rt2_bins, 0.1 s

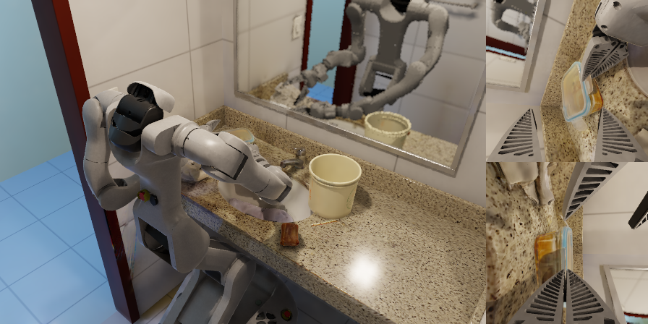R 621 222 68, 50 85 -14, 8 12 99, 1. L 538 276 133, 87 27 -42, -31 -36 -88, 119. Camera -623 -839 1087, 63 53 -56, 64 -77 0

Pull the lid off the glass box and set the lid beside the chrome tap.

0 128 128 128 128 128 128 255 132 129 128 136 133 130 2
